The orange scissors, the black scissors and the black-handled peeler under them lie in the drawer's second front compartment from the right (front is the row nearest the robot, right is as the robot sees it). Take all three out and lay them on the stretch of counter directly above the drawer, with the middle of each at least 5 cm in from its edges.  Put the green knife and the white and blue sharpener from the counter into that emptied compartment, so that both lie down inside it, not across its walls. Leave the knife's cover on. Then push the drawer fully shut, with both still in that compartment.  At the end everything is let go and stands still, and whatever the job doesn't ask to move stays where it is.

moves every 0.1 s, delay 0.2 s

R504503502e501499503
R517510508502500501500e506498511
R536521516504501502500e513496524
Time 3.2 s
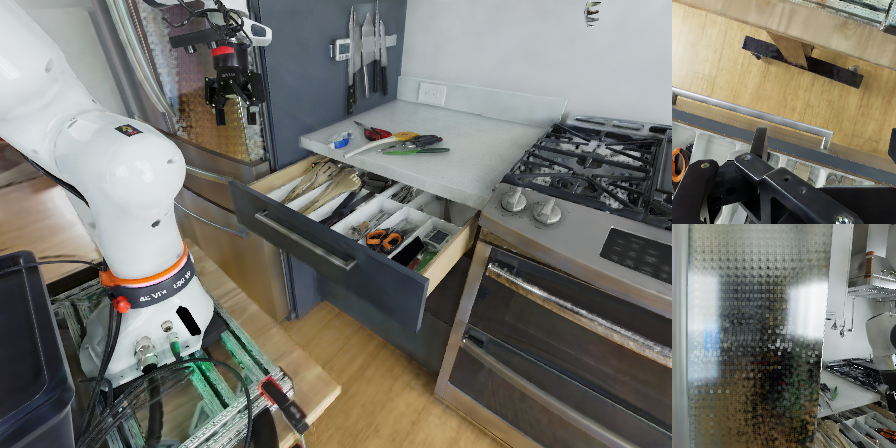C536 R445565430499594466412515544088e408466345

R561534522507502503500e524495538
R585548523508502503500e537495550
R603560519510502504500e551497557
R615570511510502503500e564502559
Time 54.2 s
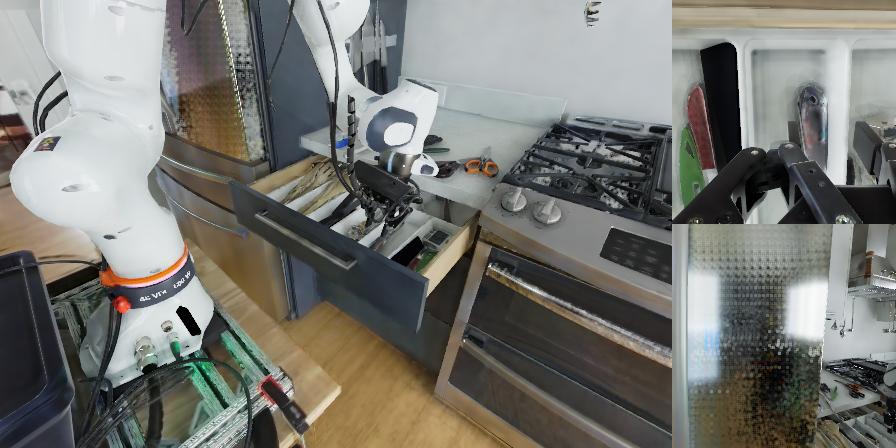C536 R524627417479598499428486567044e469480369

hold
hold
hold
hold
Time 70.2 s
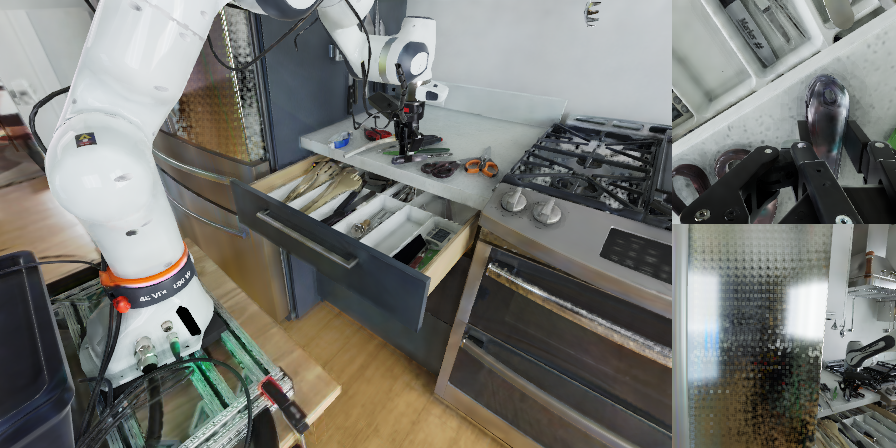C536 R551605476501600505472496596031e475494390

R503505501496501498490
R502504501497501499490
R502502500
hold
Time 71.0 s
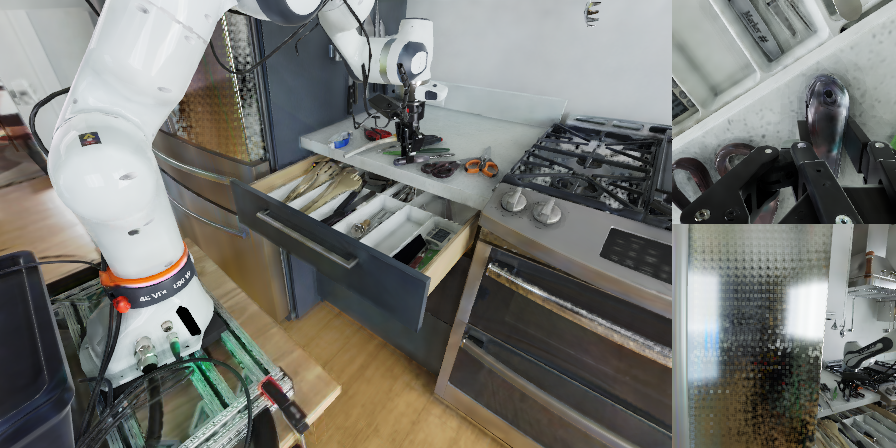C536 R553606476504600501473501596031e475496393

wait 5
R499501500500500500514
R499501500500500500514
R499501500500500500514
R499500500501500500507
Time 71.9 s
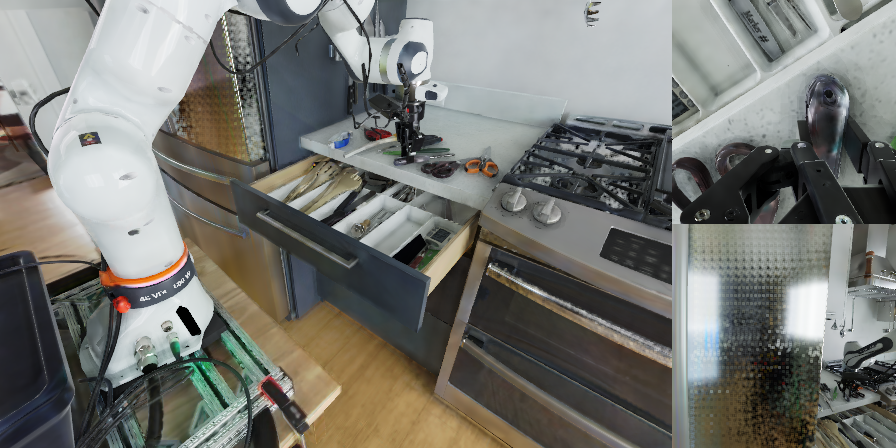C536 R553606476504600500473501596034e475496393

hold
hold
hold
hold
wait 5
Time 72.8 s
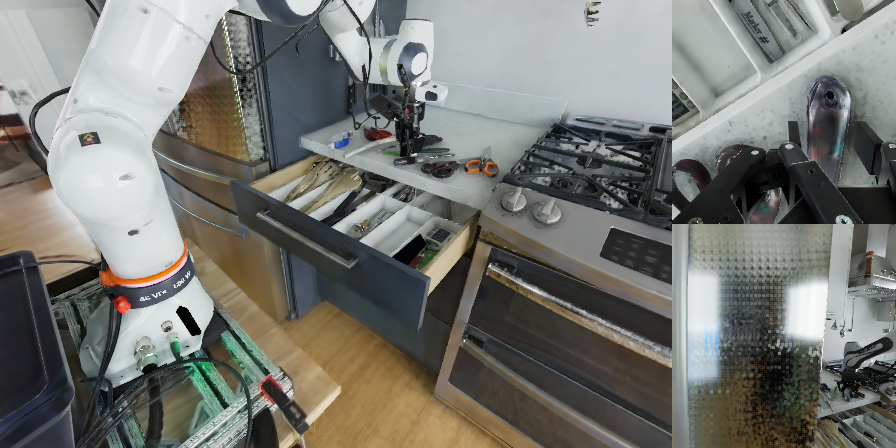C536 R553606476504600500473501596044e475496392

hold
hold
hold
R500488500
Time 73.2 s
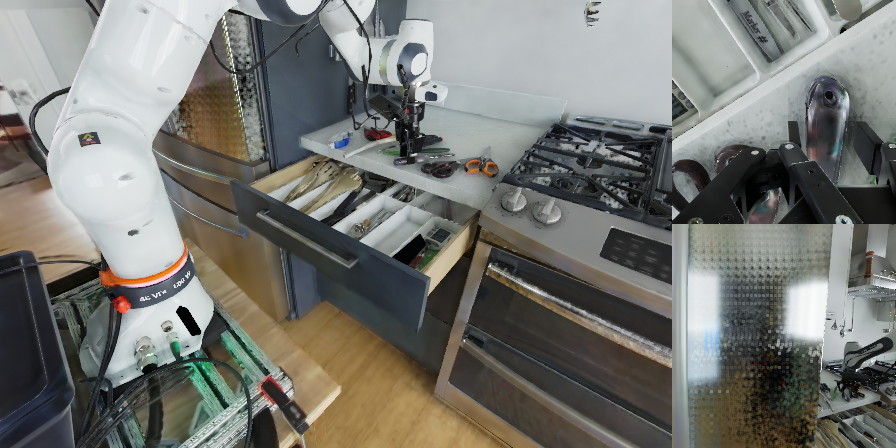C536 R553606476504600501473500596044e475496392

R501478501
R512477512500504499500
R521481521499509499500
R522489522499510500500
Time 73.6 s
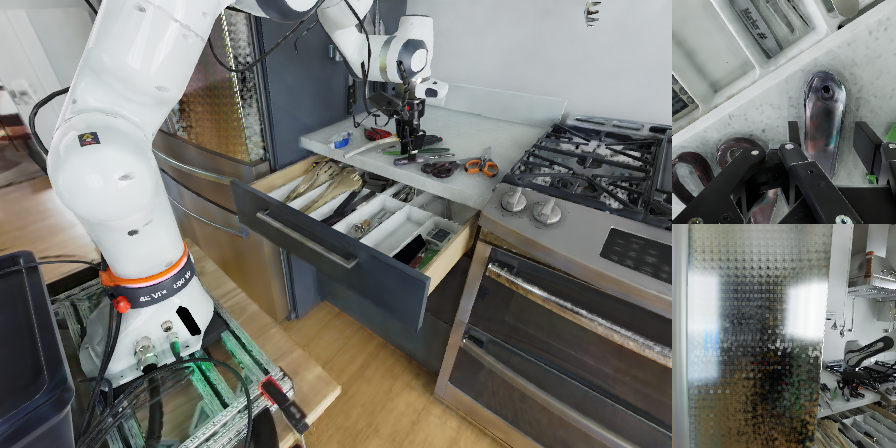C536 R553603476505600502473499596044e474495392

R526498527498511500500
R528506528498510499500
R528509528498510499500
R526510526498509499500
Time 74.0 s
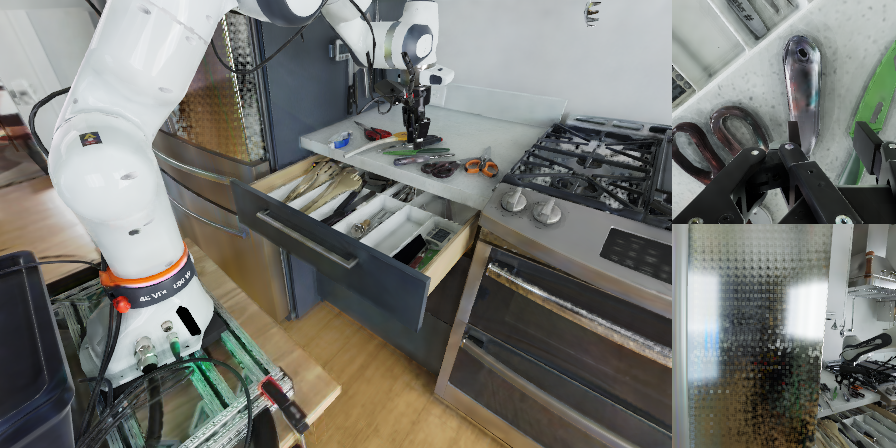C536 R558597481507600503481498598044e475498394

R523509522497508499500
R518507517497506499500
R516506514497505499500
R513506512497504499500
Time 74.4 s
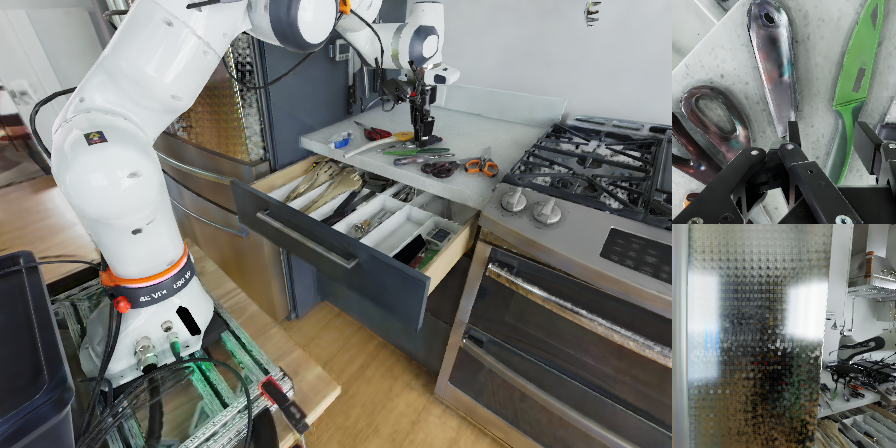C536 R564598487509600503489497599044e478506399

R513505511497504499500
R512505511497504499500
R511506511496504499500
R510506511496504499500
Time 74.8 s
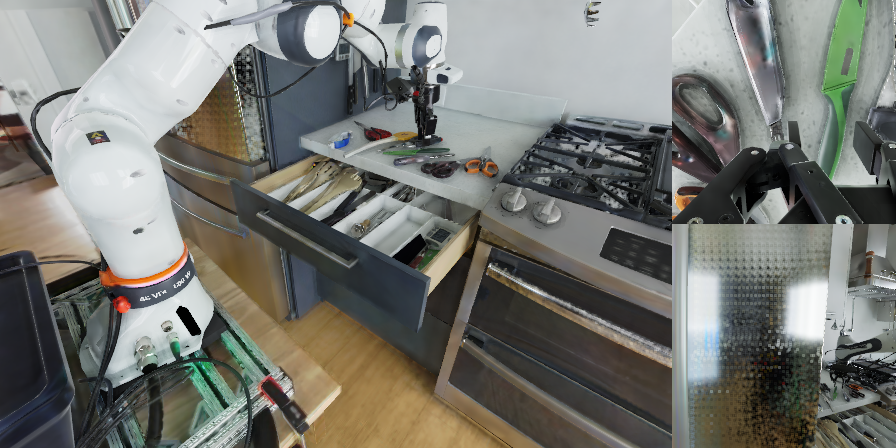C536 R567598490509599504493497600044e479511401

R509506509497503499500
R507507507497502499500
R504506504497501499500
R503506503496501500500
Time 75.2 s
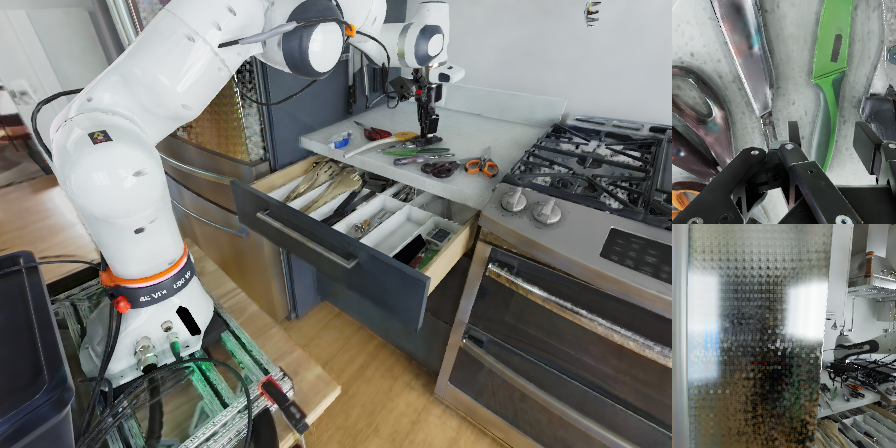C536 R569598492510599503495497600044e480516403

R501505502496501500500
R501505502496501500500
R503502504
R505497505
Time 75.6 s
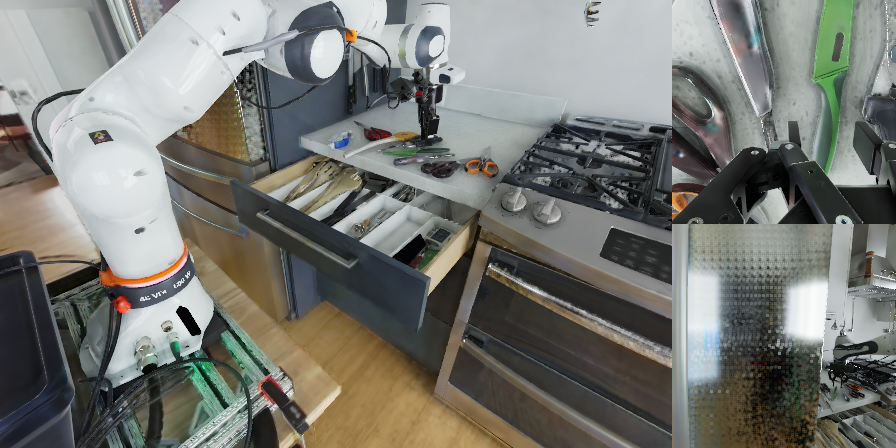C536 R569600492509600501496499600044e481518404

R507491504
R507488502
R505490500
R503494500
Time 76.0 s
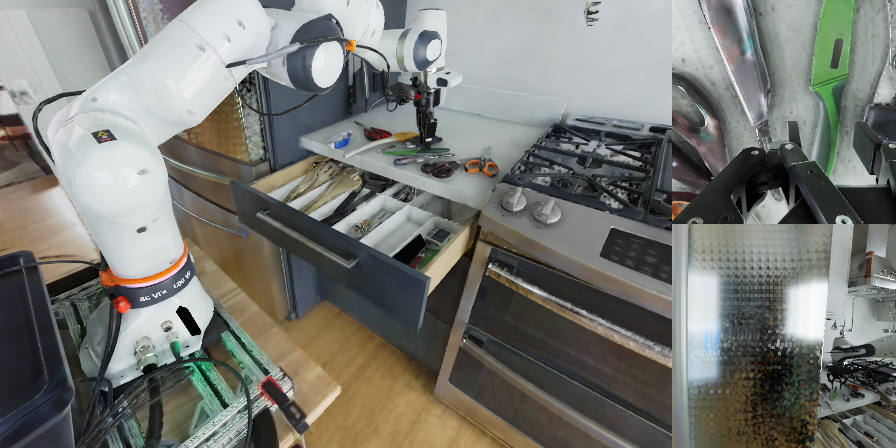C536 R569601493509600499496501600044e480522406

hold
hold
R499502499
R499502499
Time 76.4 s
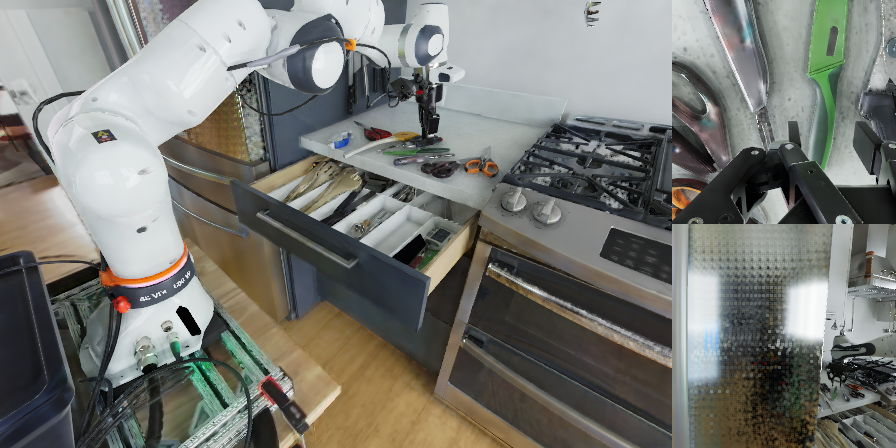C536 R570599493510599500497501600044e480522407

hold
hold
hold
hold
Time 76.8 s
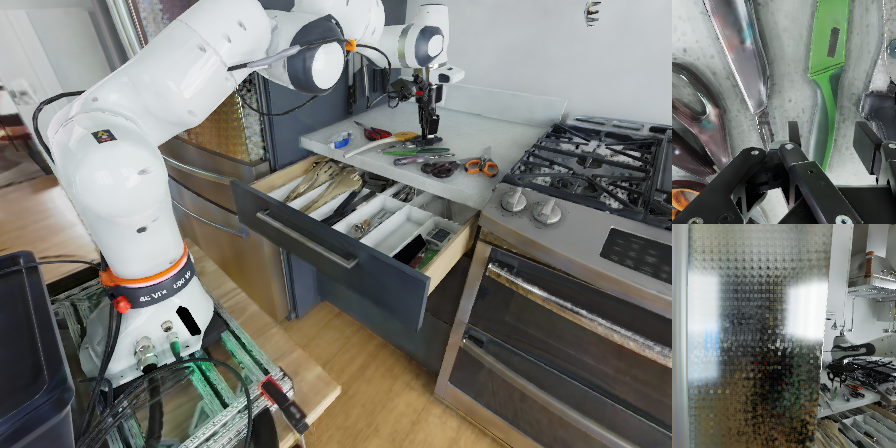C536 R570599493510599500497501600044e480523407

R501506502501501499490
R502511503501501498490
R503515505501502498493
R504514506501502498500
R504513506501502498500
R505510507501501497500
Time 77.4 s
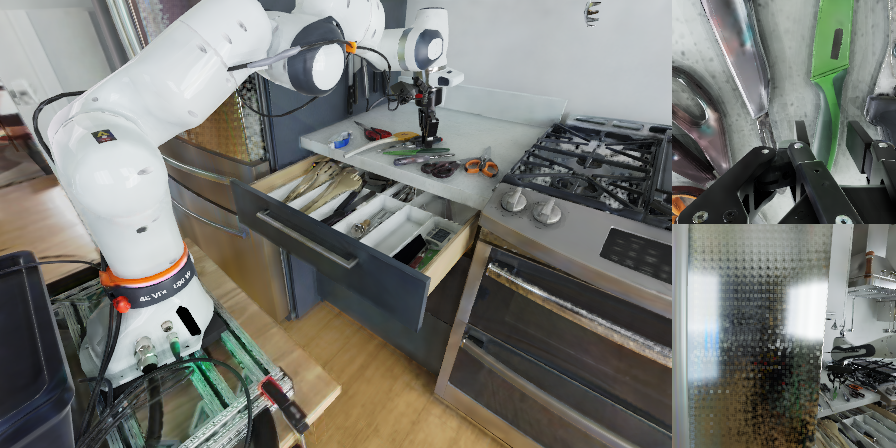C536 R570602493510600499498501600034e481523407

R506509508502501497500
R506509508502500497500
R506509507502500497500
R505507507
